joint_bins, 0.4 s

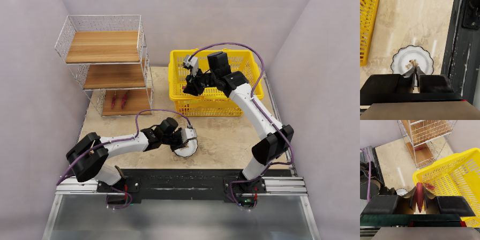R joints 29 97 102 -42 -34 -23, 357 -14 299, 31 81 -50, 93 -36 -1, 19. L joints -53 83 41 -1 19 18, 183 -13 73, 15 -75 -65, -98 -20 1, 5. Camera -162 17 957, 48 -1 -88, 0 -100 1

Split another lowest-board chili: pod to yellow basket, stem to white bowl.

113 169 171 100 118 100 50 121 141 113 163 115 111 11
